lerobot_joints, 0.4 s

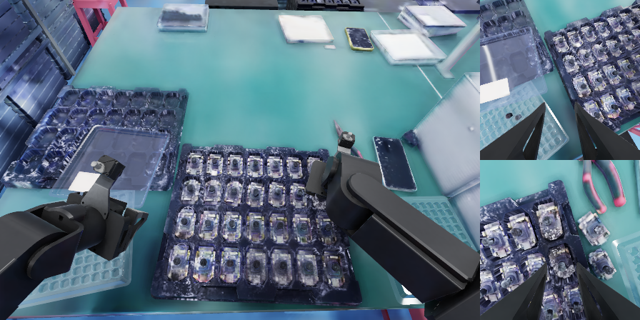R joints -48 24 61 -68 -61 -57 59, 562 -235 49, 32 -12 -94, -36 -93 0, 46. L joints 53 -43 -80 102 67 33 -43, 484 161 115, 53 -25 -81, -43 -90 0, 46. Camera 330 -21 518, 55 -4 -83, -2 -100 3
{"right_j1.pos": -48.1, "right_j2.pos": 24.0, "right_j3.pos": 60.6, "right_j4.pos": -68.4, "right_j5.pos": -60.9, "right_j6.pos": -56.9, "right_j7.pos": 59.3, "right_grip.pos": 46, "left_j1.pos": 53.0, "left_j2.pos": -43.1, "left_j3.pos": -80.1, "left_j4.pos": 102.0, "left_j5.pos": 66.8, "left_j6.pos": 33.2, "left_j7.pos": -42.8, "left_grip.pos": 46}

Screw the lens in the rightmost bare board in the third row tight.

{"right_j1.pos": -49.4, "right_j2.pos": 29.8, "right_j3.pos": 63.2, "right_j4.pos": -70.1, "right_j5.pos": -62.6, "right_j6.pos": -37.7, "right_j7.pos": 59.7, "right_grip.pos": 47, "left_j1.pos": 53.0, "left_j2.pos": -43.1, "left_j3.pos": -80.1, "left_j4.pos": 102.0, "left_j5.pos": 66.8, "left_j6.pos": 33.2, "left_j7.pos": -42.8, "left_grip.pos": 47}
